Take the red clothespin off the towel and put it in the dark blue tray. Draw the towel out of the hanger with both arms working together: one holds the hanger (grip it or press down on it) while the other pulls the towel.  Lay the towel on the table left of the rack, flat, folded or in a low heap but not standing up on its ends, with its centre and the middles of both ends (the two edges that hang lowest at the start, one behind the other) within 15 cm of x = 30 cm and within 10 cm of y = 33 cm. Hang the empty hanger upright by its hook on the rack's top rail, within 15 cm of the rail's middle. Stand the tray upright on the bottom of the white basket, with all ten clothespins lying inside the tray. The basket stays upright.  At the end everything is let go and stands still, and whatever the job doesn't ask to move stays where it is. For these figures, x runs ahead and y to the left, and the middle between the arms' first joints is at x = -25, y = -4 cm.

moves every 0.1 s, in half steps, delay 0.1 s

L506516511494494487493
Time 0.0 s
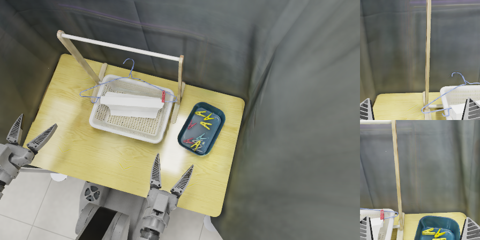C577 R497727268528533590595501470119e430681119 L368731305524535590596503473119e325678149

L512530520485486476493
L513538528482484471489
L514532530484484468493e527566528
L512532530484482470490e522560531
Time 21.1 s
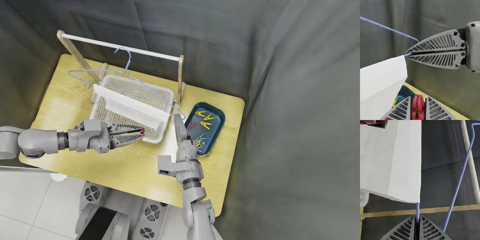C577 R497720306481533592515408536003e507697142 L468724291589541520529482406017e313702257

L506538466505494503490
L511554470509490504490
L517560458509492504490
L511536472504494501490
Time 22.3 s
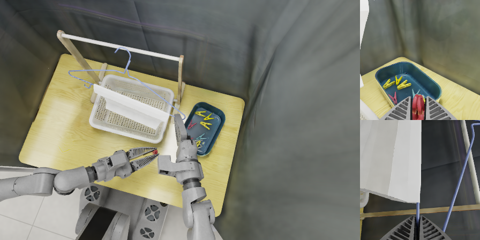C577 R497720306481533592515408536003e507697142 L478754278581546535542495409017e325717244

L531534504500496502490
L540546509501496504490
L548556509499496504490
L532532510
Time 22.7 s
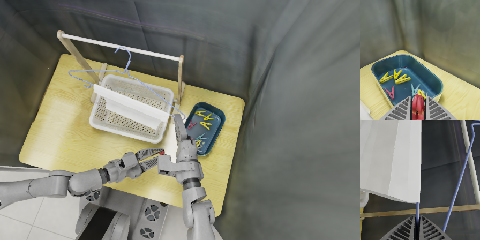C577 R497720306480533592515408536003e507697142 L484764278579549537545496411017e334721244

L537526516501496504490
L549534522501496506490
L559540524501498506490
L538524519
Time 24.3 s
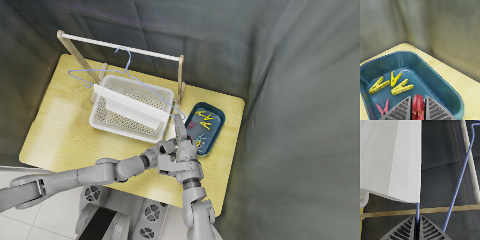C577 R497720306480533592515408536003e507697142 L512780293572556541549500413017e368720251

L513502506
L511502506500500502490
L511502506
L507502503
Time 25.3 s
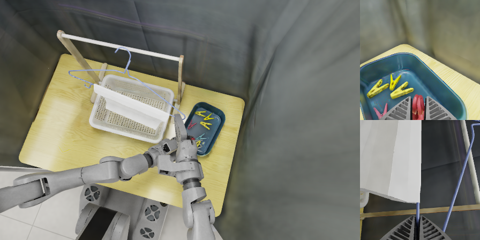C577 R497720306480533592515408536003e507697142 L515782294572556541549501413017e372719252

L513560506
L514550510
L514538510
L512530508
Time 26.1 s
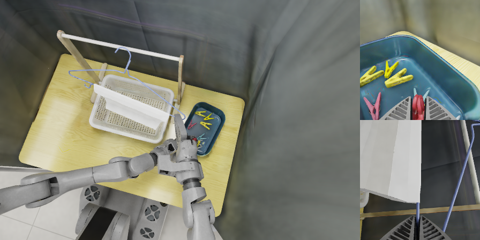C577 R497720306480533592515408536003e507697142 L518797296572557541549501413018e380716252

L502498500500500500514
hold
hold
hold
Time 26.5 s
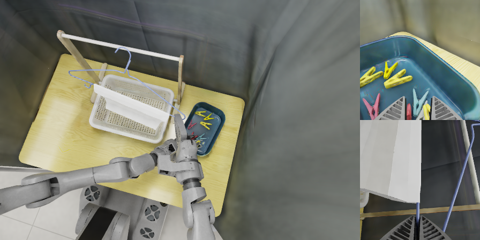C577 R497720306480533592515408536003e507697142 L519797296572556541549501413032e380716252

hold
L486476488
L469452477
L458448469
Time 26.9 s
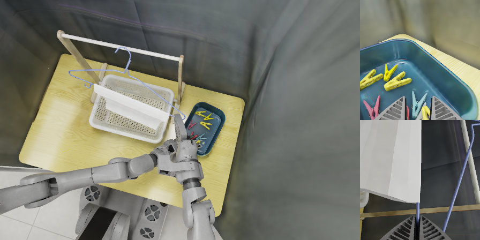C577 R497720306480533592515408536003e507697142 L518793295572556541549501413032e378717252

L470476481
L468476481
L458462479
L451452474498498500500
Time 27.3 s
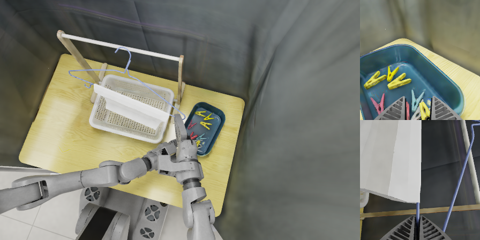C577 R497720306480533592515408536003e507697142 L512785291572556541549501413032e369721249

L441460480494498499500
L436464483492498499500
L430468486494496499500e441516464
L432468484494496499500e442514460
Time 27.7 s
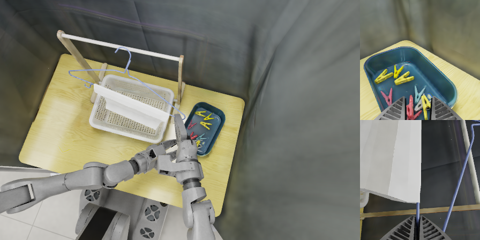C577 R497720306480533592515408536003e507697142 L501775288572557540550498414032e358723246

L431472480492496499500
L432470484492496499500
L457486489
L457486489496498499500
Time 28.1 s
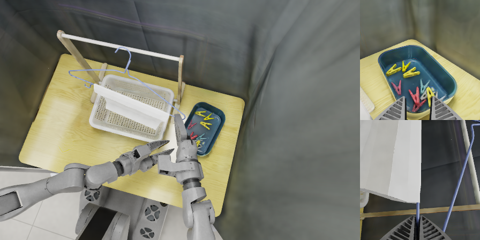C577 R497720306480533592515408536003e507697142 L489768285571558540553493415032e348725240

L443474490493498497500
L431468488492496499500
L457484487
L461484485
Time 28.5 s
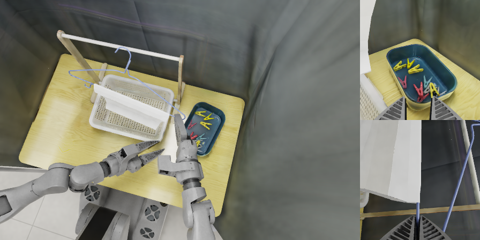C577 R497720306480533592515408536003e507697142 L479763284571558539554489417032e340725236

L447472487498502498500
L434466486
L459484485
R480504489507496495497 L462482481500504498500
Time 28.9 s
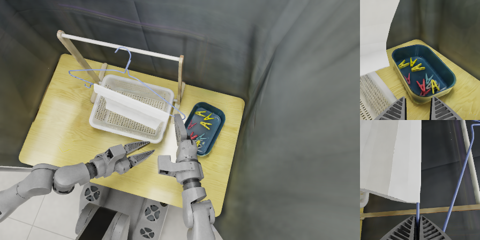C577 R497720306480533592515408536003e506697142 L470757282572558538554488417032e332723232

R458508479512490490497 L450468481502508498500
R442512472514486489497 L439462479502510498500e423464504
R464508482509492494497 L462480482500506500500e449472511
R468510481509492492497 L465478484506508501500
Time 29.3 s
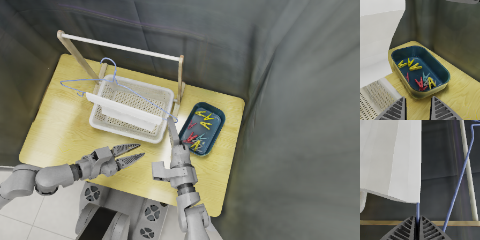C577 R490721303477527594507404529003e503696138 L461751279575556535550487414032e321718232

R459508477514490489497 L454462482510514498500
R446514471514488489497 L445456476510518498500
R469510483507492495497 L463480478506510499500
R469508483509492492497 L465480476508512499500
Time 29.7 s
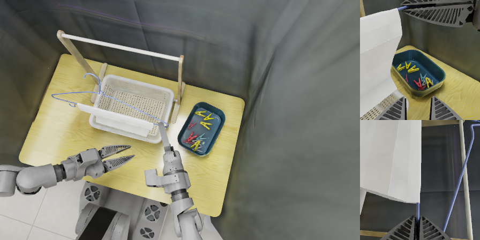C577 R482723298472520594498402521003e500696134 L452743276578554532542492410032e307708233

R455508478516490487497 L455464476512518500500e418402507
R446512471516488489497 L450462471514522499500e416382505
R444512470516486489497 L448468473517522503500
R439512468518484487497 L443474476520522507500
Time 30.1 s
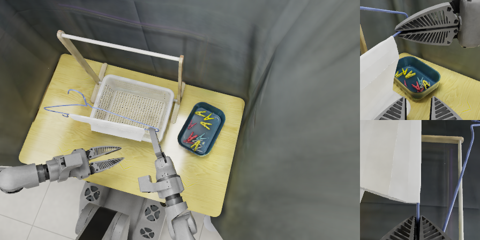C577 R473724294466513593489401510003e498695132 L444735275582549528532501405032e294691233

R453510474514488489497 L455484476515518505500
R453510474514490489497 L460496481514514508496
R442512470518486487497 L455494500520512511500
R455508478514490489497 L465496500516510509500
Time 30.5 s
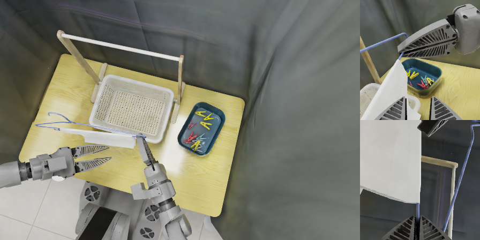C577 R461727288458506590479402497003e495696131 L434729276583549527521518404029e285673228

R487502494507496495497 L470502505514508510500
R500496502 L471498521520504511500
L473498521520504511500e493470493
L487500506509504506500e496476501
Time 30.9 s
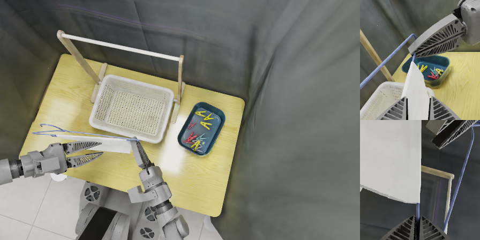C577 R458728286455504589476403492003e495696130 L428728280580551531515533407028e283667223

L490504502507504505494
L486502513509502506494
L486500513509502504500
L488500510507502505500
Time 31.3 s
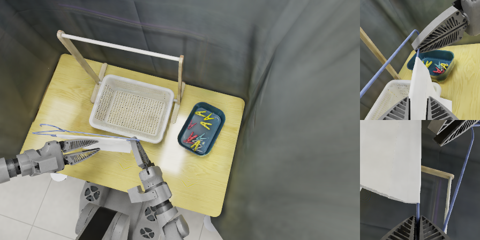C577 R458728286455503589476403492003e495696131 L425728282579552533512540409022e282664223

L491500508507502503500
L491502508507500503500
L491502506505500503500e498484502
L491498508505500503500e499482504
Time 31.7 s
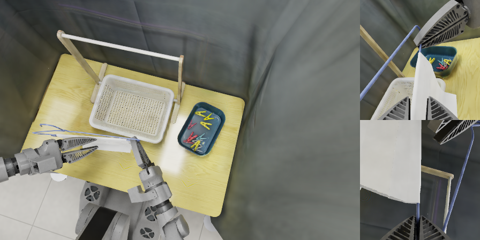C577 R458728286455503589476403492003e495696131 L423728284577552536511544411022e282662222

L494502503505502503500
hold
hold
hold
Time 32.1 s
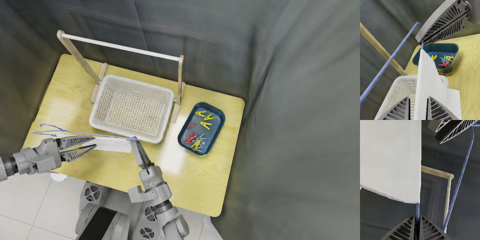C577 R458728286455503589476403492003e495696131 L422728285577553536510546412022e282660222

hold
hold
hold
L503508508500502500500
L506516511502502498500
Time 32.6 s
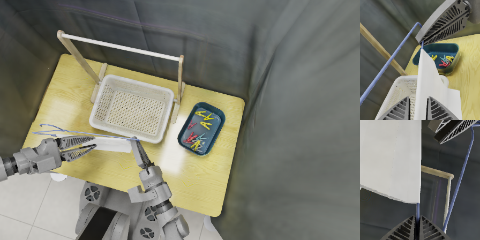C577 R458728286455503589476403492003e495696131 L422728285577553536509547412022e282660223

L508518511
L505512505
L503508506500502500500
L505510505
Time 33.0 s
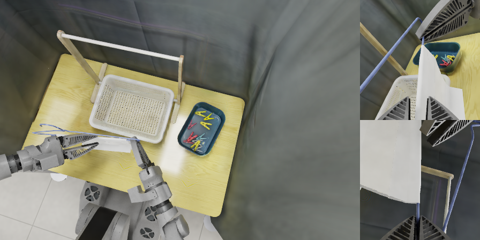C577 R458728286455503589476403492003e495696131 L423731287577552536509548413022e283660226

L505512503
L505510503
L502508502
L502506502e502516498
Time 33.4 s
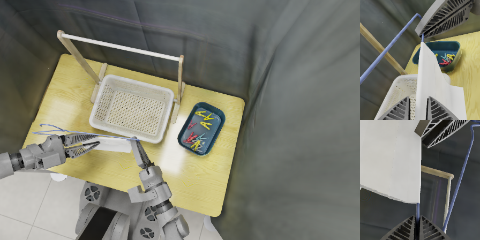C577 R458728286455503589476403492003e495696131 L424733288578552536508548413022e283661228

L505508503e502518498
L501502508500500500484
L499502506500500500484
L498502502500500500495
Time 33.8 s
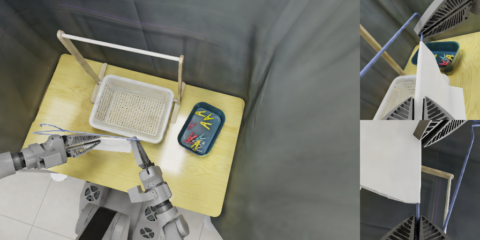C577 R458728286455503589476403492003e495696131 L424734288578552535508547412011e283663228

hold
hold
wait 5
R502502502 L498490502
R505504505 L497480505
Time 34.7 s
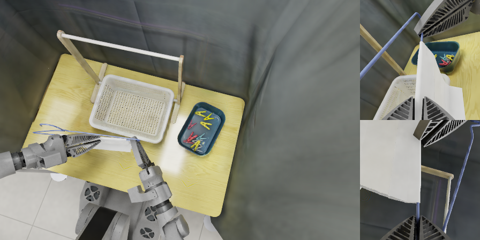C577 R458728286455503589476403491003e495696131 L424734289578552535508547412010e283663228

R508506511 L499470506
R509510515500502500497 L503466504
R516514523 L506462497500504500490
R524518532500506498497 L508458490
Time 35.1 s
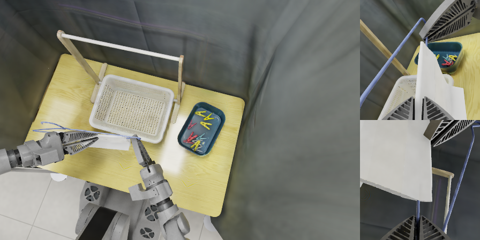C577 R459728288455503589476403491003e495698133 L423729291578552535508547412010e283662226

R532522543500506498497 L505462481500506498491
R538524550500506500497 L499468474500506498491
R543526559500508500497 L495478470500506498491
R542526562500506498497 L492484467500508500491
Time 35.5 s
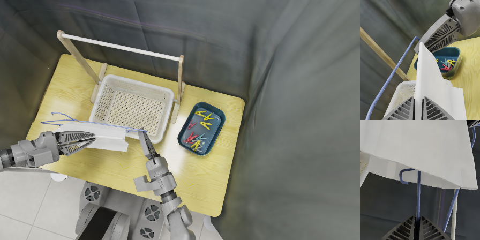C577 R464733296459503591476403492003e496703139 L423723288579552533505548412009e282662222

R533514545 L495492474
R533516545500506500497 L487498474498506498491
R534526551498506500497 L478500467500506498491
R532518541 L479504475
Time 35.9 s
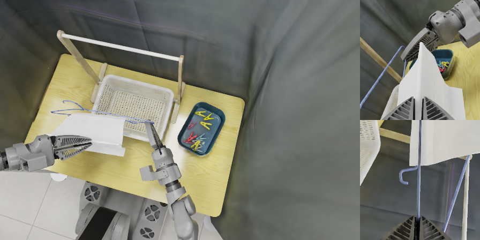C577 R470737306462503592476403493003e497708146 L420721284580552530502548412009e281661214

R535504516502508502497 L465510496502494498491
R540502497503512506497 L448514516508486497491e501478429
R549502491503514506497 L435520522508482497491e506474420
R535506494501508504497 L457514510504488497491
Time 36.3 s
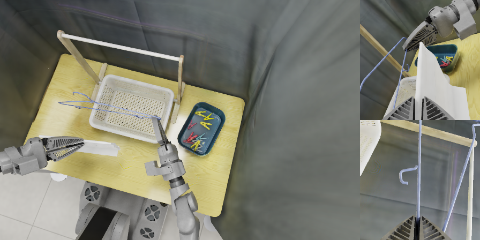C577 R477738309467501594477403493003e495711149 L412723285579549537507552415009e281659202

R535506494501510504497 L457514512504488497491
R543504492501512504497 L446516518508484497491
R551504489501514506497 L435520522509480496491
R535504492501510504497 L459512511506488497491
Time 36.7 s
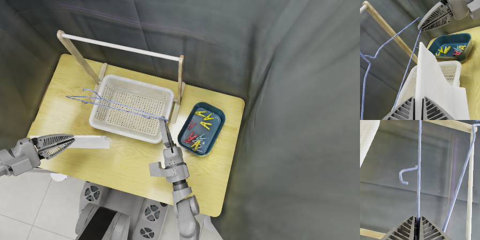C577 R484738308473499596479402493003e493711147 L401727289575546547517556419009e283657191

R531506494501514504497 L460512513504488497491
R536504497503518508497 L447514522508484497491
R538504497504520509497 L436520528508480497491
R526506497503514506497 L460512515506486499491
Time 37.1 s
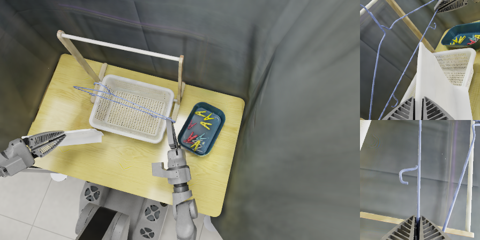C577 R490738307483496598482402493003e489712145 L391730293570542557526559424009e285656184

R516504501503516506497 L463510521504484499491
R513504504503520508497 L455514533506478497491
R514502508504522509497 L442520541506476499491
R512500512506524509497 L446518549504472499491
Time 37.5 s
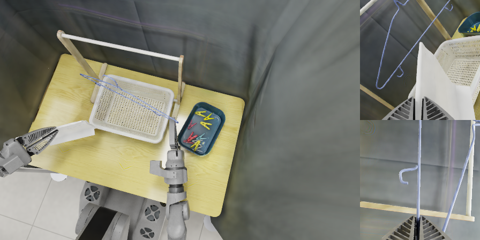C577 R493738308495492600486401492003e481715145 L381733298562540568537562430009e287658179

R507498515506528511497 L451518556502468500491
R506498513504524509497 L466510547500476500491
R507498515506526511497 L479506555498474500491
R505500517508530513497 L484508566494466501491
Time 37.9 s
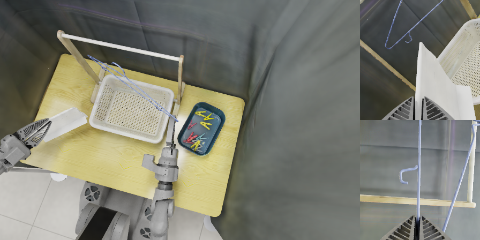C577 R493738310512489599491401490003e469718147 L372738307547540578549562439009e289665178

R506500513506520509497 L493498550498478500491
R509498504501508504497 L498496553498478500492
R506500501 L497510562492470499492
R504502499 L498496553496480501492
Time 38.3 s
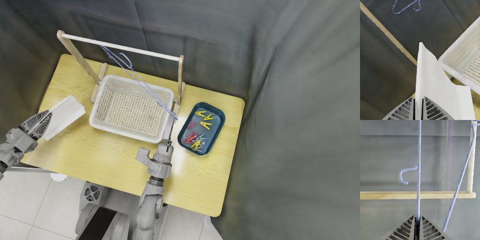C577 R493737313522487597495401488003e460721151 L369743317531545584560559446009e291679184

R504504497 L498500553498482500492
R504504497 L496524556492476501492
R504504499 L494518558492478501504
R504502499 L492522558494482501500
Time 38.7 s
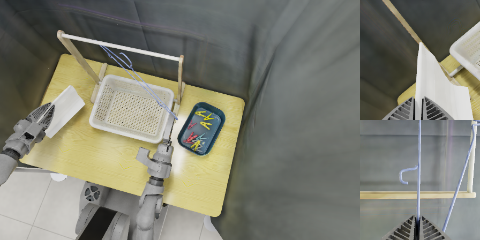C577 R493737313523487597495401488003e460721151 L368748326517551585567557452009e297697198

L493540552490484502500
L491546548488484502500
L489544549490484500490
L490550545490486500492
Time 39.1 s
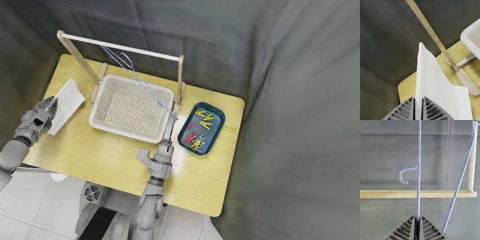C577 R494738313523487597495401488003e460721151 L366757335506558582571555456009e305709212

L491550540490488500504
L479544542489488498500
L469542544489486496500
L470536538491488496500
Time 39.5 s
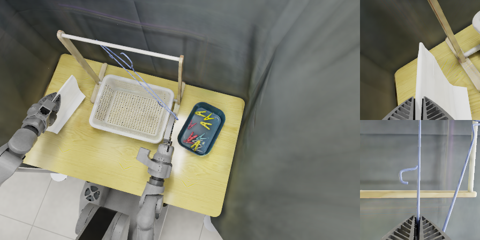C577 R494738313523488597495401488003e460721151 L362767343499564577575552458009e312714221

L468534538491490496500
L463538541491490496500
L466530539493490495500
L472534536495490495500
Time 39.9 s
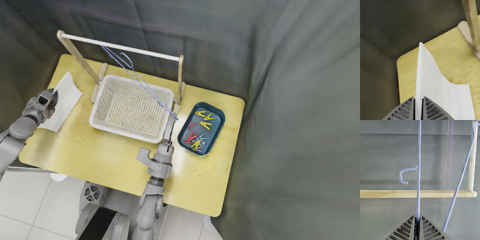C577 R494738313523488597495401488003e460721151 L354776350494569572579547461009e315716227

L470544536497490494500
L475542531497492496500
L484542523497496496500
L491542518499496496500
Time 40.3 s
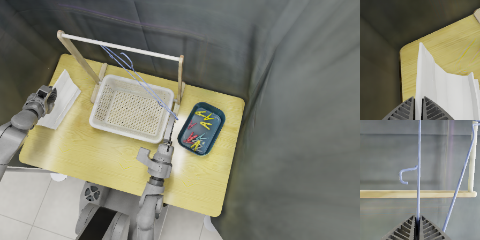C577 R494738313523488597495401488003e460721151 L348784355491571570582545465009e317717230

L492540514e518510497
L496526511
L501520508
L501518506
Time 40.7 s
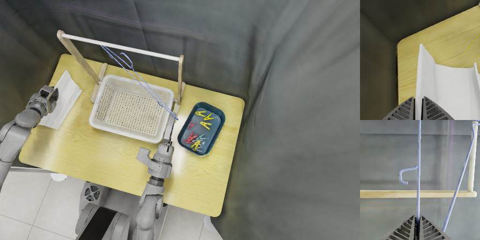C577 R494738313523488597495401488003e460721151 L347792358491572569583544466009e320718230

L503518504
L502516502
L502512502
L503508504
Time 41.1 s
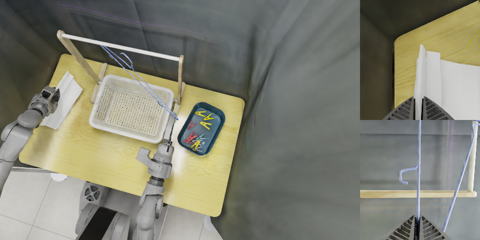C577 R494738313523488597495401488003e460721151 L346795358491572569583543466009e320719230

L504508501
L505508503
L503508504
L503504504
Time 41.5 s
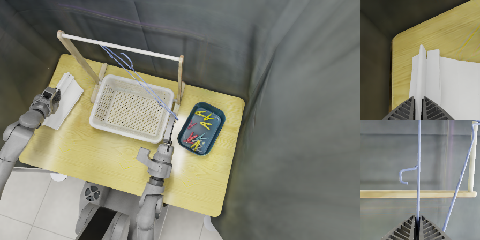C577 R494738313523488597495401488003e460721151 L346798358491572569583543466009e321719230

L503498504
L503496504
L503496504
L503496504
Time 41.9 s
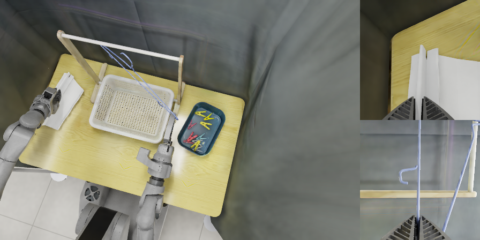C577 R494738313523488597495401488003e460721151 L346798358491572569583543466009e321719230

L503496504
L502498502
hold
hold
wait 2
